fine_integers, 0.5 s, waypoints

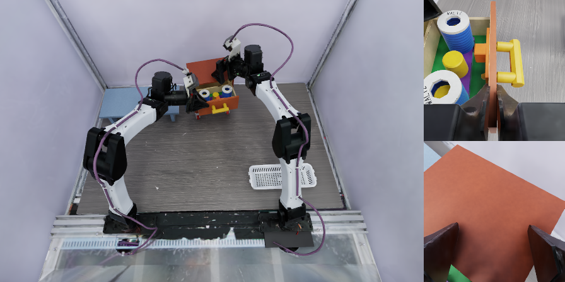R 583 -59 265, 67 71 -25, 73 -68 1, 76. L 422 1 235, 21 -96 -21, -98 -22 1, 8. Camera -164 -24 929, 51 0 -86, -1 -100 -1
58300,-5942,26506,-19792,-8623,-15444,7570,42153,90,23516,15401,-12255,12403,791

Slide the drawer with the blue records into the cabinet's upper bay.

58078,-6013,25545,-20023,-8690,-15005,7590,43843,502,23660,15360,-12295,12439,0
